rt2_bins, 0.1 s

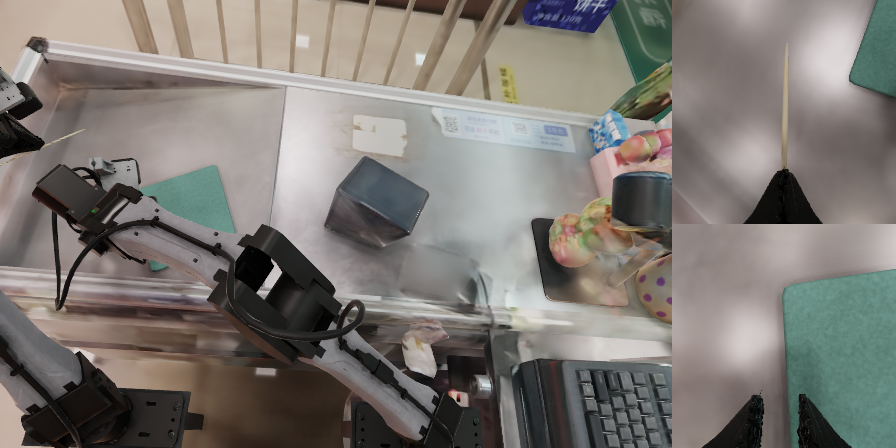R 324 275 2, 52 19 -83, 31 -95 -3, 20. L 392 423 90, 38 -43 -82, -75 -66 0, 1. Camera -3 1 708, 44 -11 -89, 4 -99 14

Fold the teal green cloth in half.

0 128 128 127 128 128 128 201 128 128 128 128 128 128 255
